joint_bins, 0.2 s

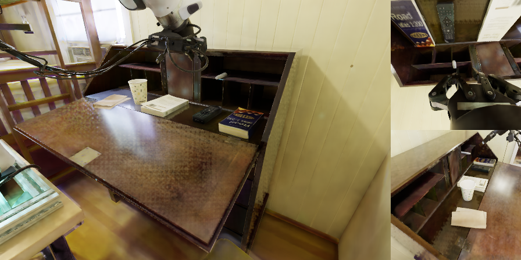R joints 25 11 -55 -124 84 152 -94, 609 -294 233, 73 1 -68, 3 100 4, 44. Camera -11 -696 307, 74 49 -46, 55 -83 0

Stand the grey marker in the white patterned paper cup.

121 138 132 135 141 123 120 127
